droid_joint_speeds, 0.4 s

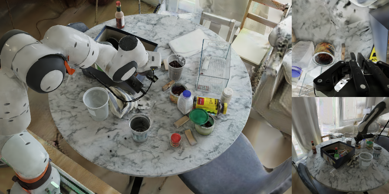R joints -6 14 -5 -130 6 166 -1, 617 -126 145, 36 -6 -93, 27 96 4, 9. Camera -144 -608 1266, 48 32 -82, 56 -83 0

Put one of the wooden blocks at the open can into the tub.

[-0.17, 0.61, 0.14, 0.20, -0.01, 0.88, -0.06, 0.62]
